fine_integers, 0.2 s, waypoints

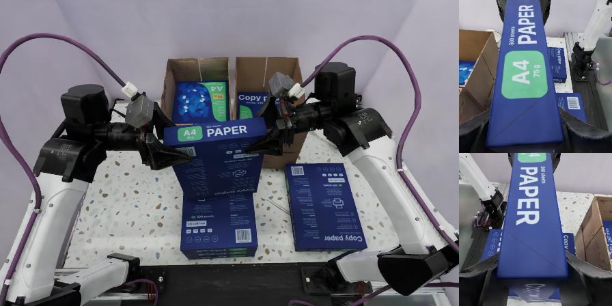R 239 -30 405, -12 98 -13, 99 12 1, 48. L 223 99 401, 9 -99 -14, -100 -9 0, 49. Camera -80 -1 851, 54 1 -84, 0 -100 -2
23898,-3045,40467,-11985,-13707,-10697,4806,22281,9875,40143,13811,-12586,12049,4872

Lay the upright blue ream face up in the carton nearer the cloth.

23945,-3363,41298,-12320,-13744,-10591,573,22431,9757,41431,13971,-12614,12179,698
